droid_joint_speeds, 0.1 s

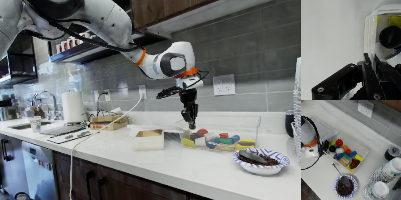R joints -10 31 -10 -93 9 130 65, 687 -211 105, 13 1 -99, 99 2 13, 9. Camera 0 -520 279, 80 60 -6, 59 -80 -10

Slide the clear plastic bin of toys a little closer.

[0.01, -0.01, 0.00, -0.03, 0.00, 0.01, 0.04, 0.99]
